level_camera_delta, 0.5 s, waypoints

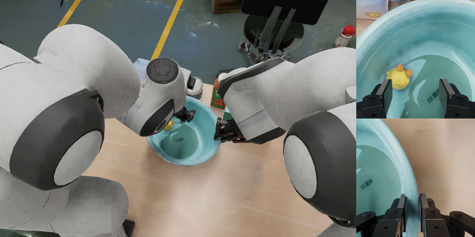R 134 877 454, -46 88 12, 85 48 -21, 12. L -12 842 510, 6 97 24, 93 2 -35, 47. Camera 968, 0 86 51, 100 0 0

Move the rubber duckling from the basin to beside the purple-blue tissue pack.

R501498498500500500488 L514506504499499497501
